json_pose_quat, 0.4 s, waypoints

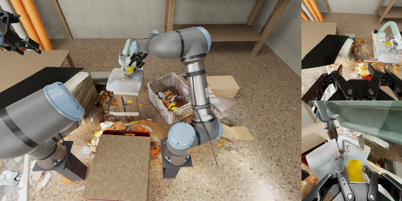R 626 -67 18, -38 64 -67, 86 51 0, 70. L 377 398 312, 46 -4 -89, 0 -100 5, 88. Camera -309 -191 738, 64 -2 -77, -2 -100 0
{"right": {"position": [0.626, -0.067, 0.018], "rotation": [0.354, -0.454, -0.792, -0.202], "gripper": 0.070}, "left": {"position": [0.377, 0.398, 0.312], "rotation": [0.022, 0.971, 0.004, 0.236], "gripper": 0.088}}

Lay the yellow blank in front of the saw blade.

{"right": {"position": [0.625, -0.067, 0.004], "gripper": 0.071}}
